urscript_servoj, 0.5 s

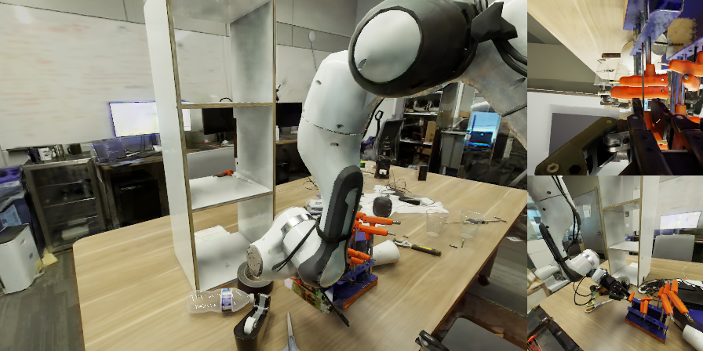R joints 13 39 -4 -124 -72 109 157, 476 -151 167, -2 -93 -36, 100 1 -7, 11. Camera 75 429 627, 78 -55 -29, -58 -81 -1
servoj([0.2224, 0.6738, -0.0645, -2.1581, -1.2652, 1.8958, 2.7394])
rq_move(221)

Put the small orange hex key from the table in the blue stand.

servoj([0.2109, 0.7068, -0.0827, -2.1222, -1.2774, 1.9119, 2.7272])
rq_move(254)
